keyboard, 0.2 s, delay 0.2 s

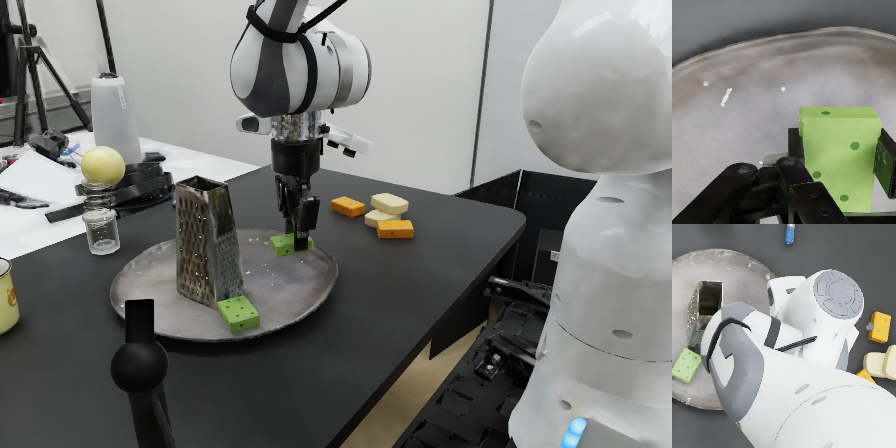R -61 361 774, 0 100 -3, 39 -2 -92, 42. Camera 427, 0 40 92, 100 -1 0

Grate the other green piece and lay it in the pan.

> a1 f18 s5 e1 x40
